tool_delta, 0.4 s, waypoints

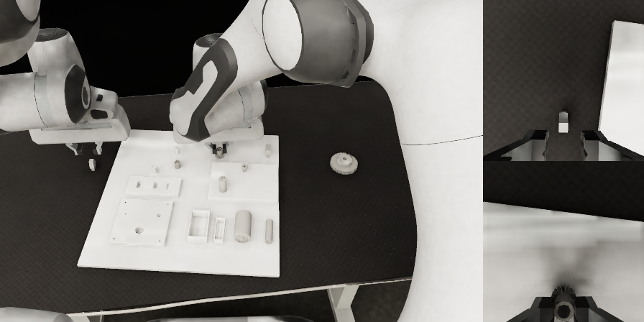R -48 696 700, 0 100 0, 100 0 7, 15. L -338 666 666, 0 100 0, 100 0 7, 26. Camera 726, 0 73 69, 100 0 0

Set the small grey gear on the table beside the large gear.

R496510472501501500485 L498533502500500500501
